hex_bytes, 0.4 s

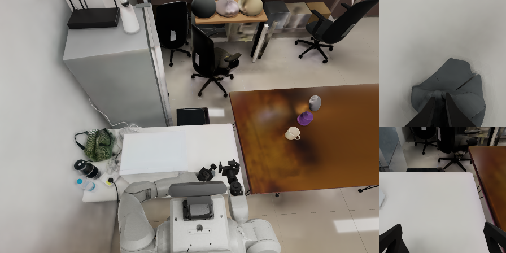R 247 1226 415, -8 38 92, 100 1 8, 89. L 141 1450 402, 34 84 42, 69 8 -72, 11. Camera 1490, 0 87 49, 100 0 0

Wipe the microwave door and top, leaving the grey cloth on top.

80080080080080080002984B80E74F800800800FFF
